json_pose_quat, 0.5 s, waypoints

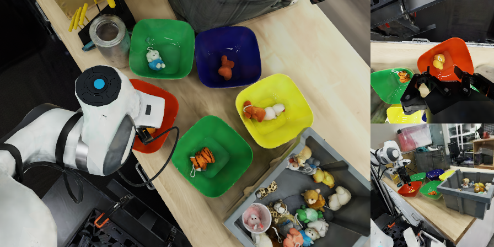R 432 157 124, 0 1 -100, 31 95 0, 78. Camera 394 -31 863, 15 11 -98, 58 -82 0
{"arm": {"position": [0.432, 0.157, 0.124], "rotation": [0.002, -0.159, -0.987, -0.003], "gripper": 0.078}}

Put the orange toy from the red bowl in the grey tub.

{"arm": {"position": [0.443, 0.158, 0.024], "rotation": [-0.002, -0.165, -0.986, 0.000], "gripper": 0.077}}
